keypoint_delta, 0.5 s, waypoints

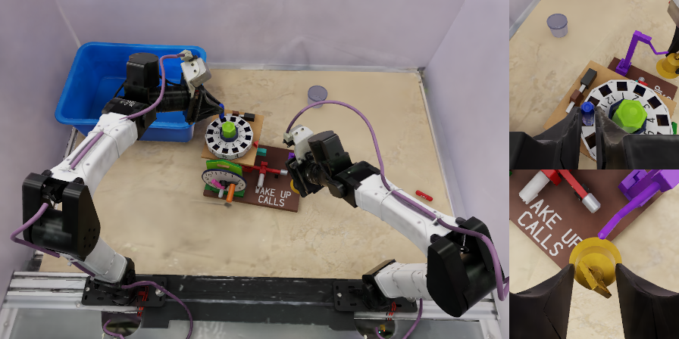R 137 856 431, -36 77 53, 80 -3 59, 40. L -76 707 551, 90 29 33, 34 -1 -94, 13. Camera 963, 1 88 47, 100 -2 0

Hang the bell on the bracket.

R487487507496483515465486497 L501499501496500512505500488
